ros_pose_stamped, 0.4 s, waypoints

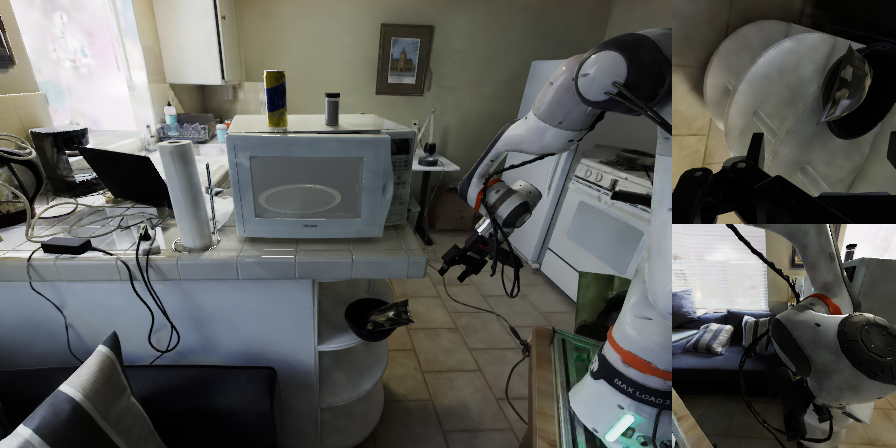R 383 -256 203, 44 24 -87, 55 69 47, 87. Camera 269 659 767, 45 -79 -42, -86 -51 2
pose: {position: {x: 0.3826, y: -0.2558, z: 0.2027}, orientation: {x: 0.339, y: 0.905, z: 0.197, w: 0.167}}
gripper: {position: 0.0873}

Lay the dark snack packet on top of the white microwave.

pose: {position: {x: 0.4275, y: -0.2503, z: 0.1205}, orientation: {x: 0.415, y: 0.804, z: 0.370, w: 0.211}}
